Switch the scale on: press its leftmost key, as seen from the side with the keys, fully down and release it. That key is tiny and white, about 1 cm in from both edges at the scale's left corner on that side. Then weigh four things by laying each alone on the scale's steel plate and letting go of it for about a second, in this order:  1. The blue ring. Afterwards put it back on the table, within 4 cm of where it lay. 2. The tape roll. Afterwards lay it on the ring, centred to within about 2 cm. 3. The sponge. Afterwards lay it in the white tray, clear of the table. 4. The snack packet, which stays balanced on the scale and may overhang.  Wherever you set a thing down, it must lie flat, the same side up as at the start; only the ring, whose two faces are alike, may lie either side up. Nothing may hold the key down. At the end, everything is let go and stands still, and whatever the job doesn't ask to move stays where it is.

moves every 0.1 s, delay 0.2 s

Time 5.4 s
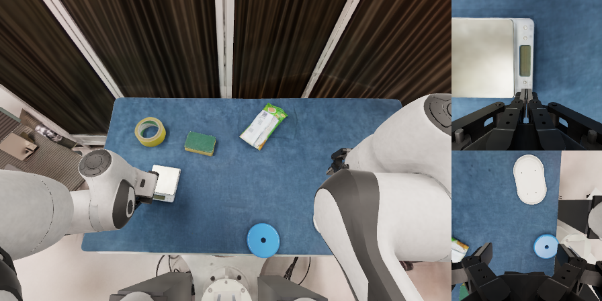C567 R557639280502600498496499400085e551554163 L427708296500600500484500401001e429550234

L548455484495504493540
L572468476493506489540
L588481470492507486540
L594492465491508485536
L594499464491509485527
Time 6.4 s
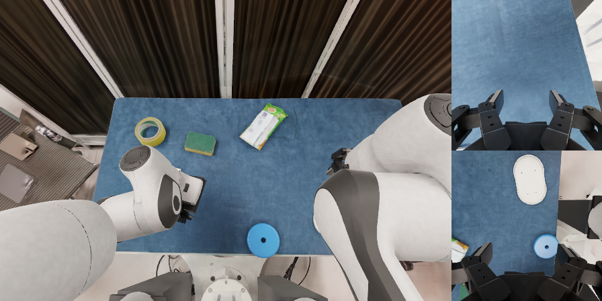C567 R557639280502600498496499400085e551554163 L477697281527595484469492405060e438548224

L595508474489509485500
L595508474489509484500
L595508474489509484500
L584508477490508486500
L574507480491507488500
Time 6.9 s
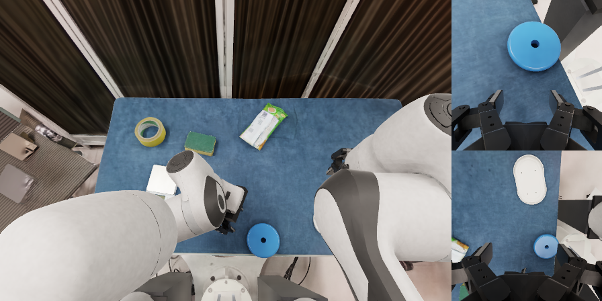C567 R557639280502600498496499400085e551554163 L511699271542586470458489410060e448552232

L549505487493505491500
L529502493495503494500
L514499496496502497500
L507497497497501498500
L505495496498501498500
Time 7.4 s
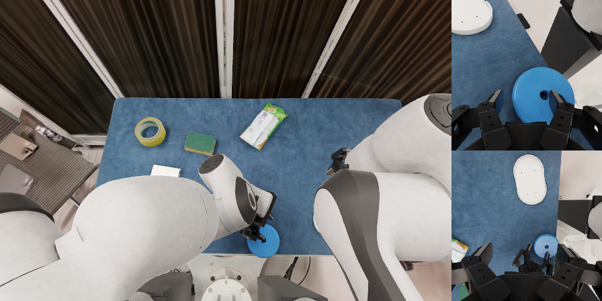C567 R557639280502600498496499400085e551554163 L528702267547580463452488413060e455557240

L504494496498501498500
L503495496
L501496498
L500497499
L499498500
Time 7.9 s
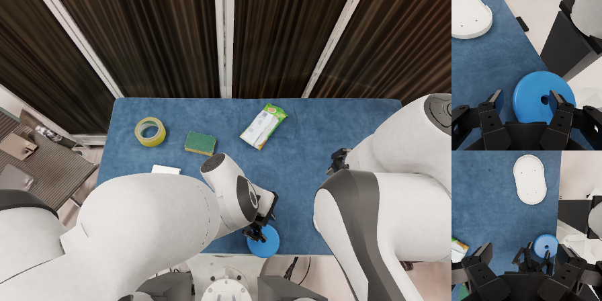C567 R557639280502600498496499400085e551554163 L530702266548578461451487414060e455558241

L499498500
hold
hold
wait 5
L499500498
L499500498
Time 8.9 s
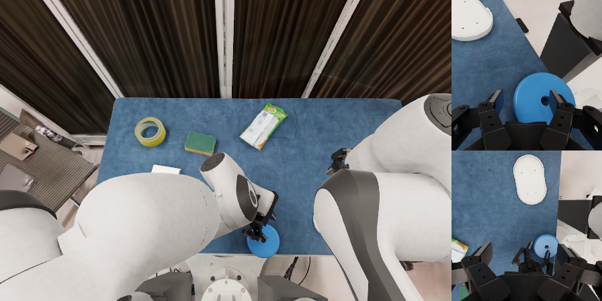C567 R557639280502600498496499400085e551554163 L530701266549578461451487414060e455558240

L498501498
L500504497
L501507496
L503510496
L504514496
L504516497
L504518499
L503520501
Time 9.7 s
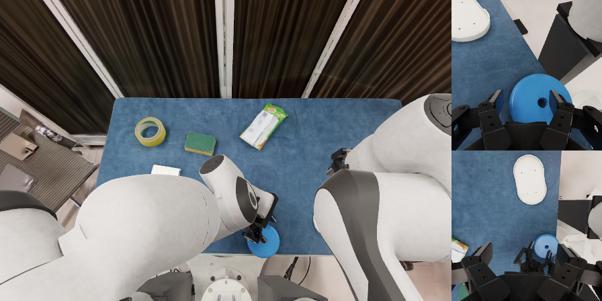C567 R557639280502600498496499400085e551554163 L530702264550577460451487414060e455558241

L503521503
L503520504
L504520505
L505517505
L506515506
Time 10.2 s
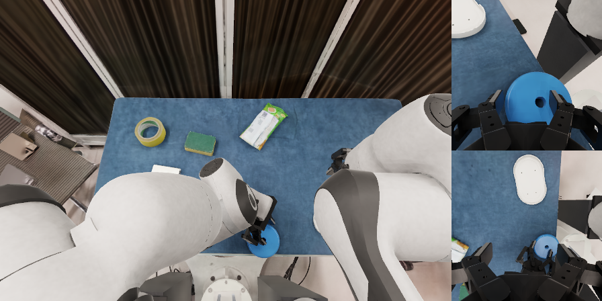C567 R557639280502600498496499400085e551554163 L529705263549577459451486414060e456559242

L506513506
L506512506
L506511506
L506511506
L506510505501500501460
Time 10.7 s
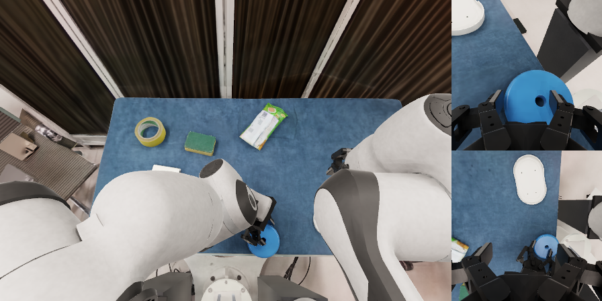C567 R557639280502600498496499400085e551554163 L529706263549577460451486414060e456560243

L504508503500500501460
L503505502500500501460
L501502501500500501460
L499502499500500501460
L498502499500500501460
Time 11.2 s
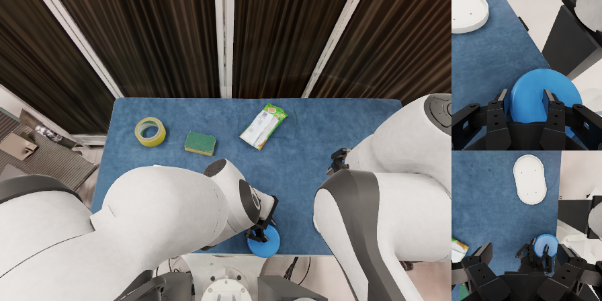C567 R557639280502600499496499400085e551554163 L531708265549578461451487414044e458562245

L498502499500500501460
L498502499
L498502499
L498502499
L498502499
L498496499
L498491499
L493477502
L487464504
L463460515
L440460522
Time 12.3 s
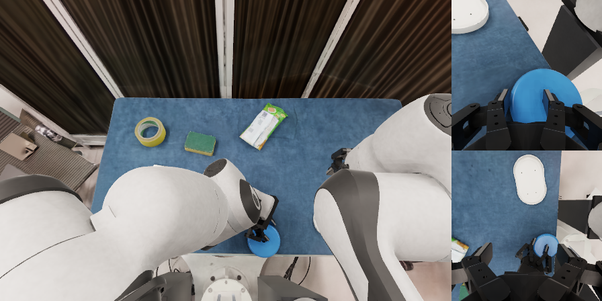C567 R557639280502600499496499400085e551554163 L531708265549578461451487414044e457561245

L419465527
L407471529
L405474527
L408476525498501498490
L411477524498502498490
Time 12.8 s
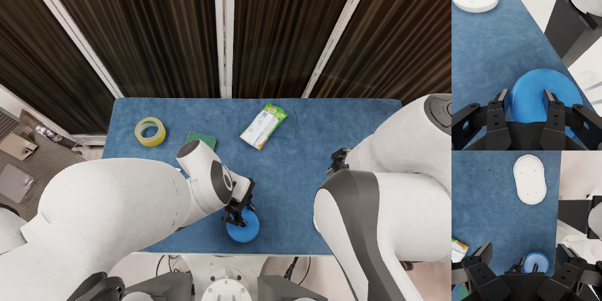C567 R557639280502600499496499400085e551554163 L511701278548580462453487413044e448556242

L414477523498502498490
L416477524498502498490
L418477526498502497490
L418478528498502497490
L418479529498502497490
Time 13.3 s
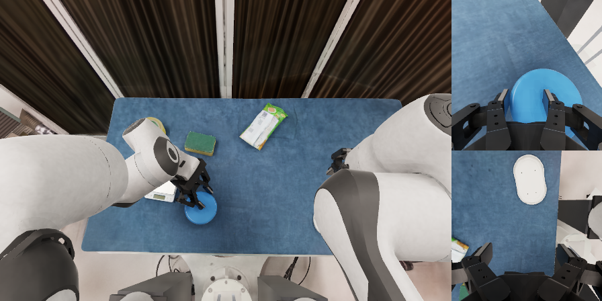C567 R557639280502600499496499400085e551554163 L474699293547580462453487413044e436555243

L419482529498501497490
L420485529497502497490
L430488525497502497490
L439489522497502497490
L462490512497502497490
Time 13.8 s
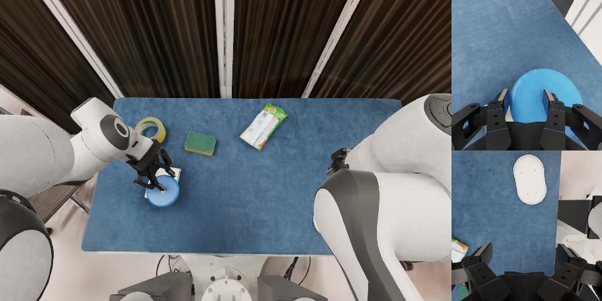C567 R557639280502600499496499400085e551554163 L446695305547580464453488413044e429556247

L481490504496502498490
L494490497496502498490
L499489494497502498490
L499488492497502498490
L499487492497502498490
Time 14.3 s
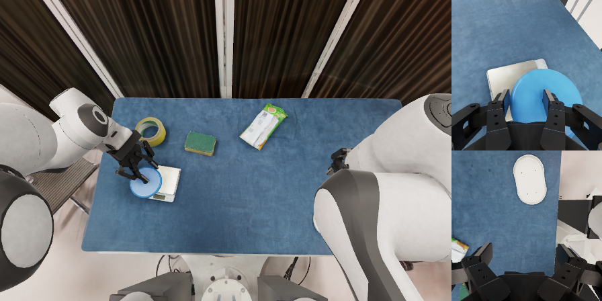C567 R557639280502600499496499400085e551554163 L434696311548580463453488413044e425560252

L498488493498501498490
L498490495
L497492496
L498494497
L500496498
